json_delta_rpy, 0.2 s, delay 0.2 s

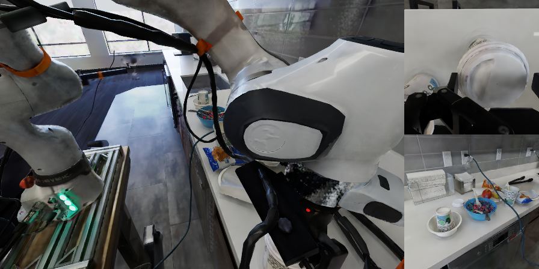R 508 -315 129, 0 0 -100, 1 100 0, 88. Camera 315 -445 496, 17 81 -55, 97 -23 -3

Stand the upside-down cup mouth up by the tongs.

{"arm": {"position": {"x": -0.8, "y": 2.8, "z": 29.4}, "rotation": {"roll": 0.1, "pitch": -0.2, "yaw": 0.1}}}
